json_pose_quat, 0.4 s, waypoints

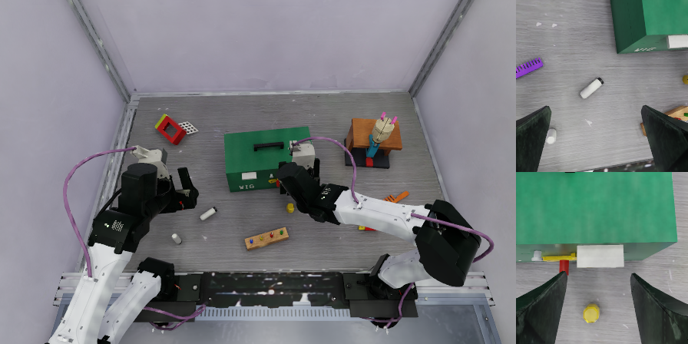R 295 -75 133, 85 7 -52, 9 -100 0, 61. L 204 242 217, 76 -17 -63, -1 -97 24, 87. Camera -159 17 955, 50 2 -87, 0 -100 -2
{"right": {"position": [0.295, -0.075, 0.133], "rotation": [0.020, -0.870, -0.039, -0.492], "gripper": 0.061}, "left": {"position": [0.204, 0.242, 0.217], "rotation": [0.113, 0.902, 0.043, 0.414], "gripper": 0.087}}

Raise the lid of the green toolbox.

{"right": {"position": [0.312, -0.073, 0.134], "rotation": [0.024, -0.865, -0.041, -0.499], "gripper": 0.062}}
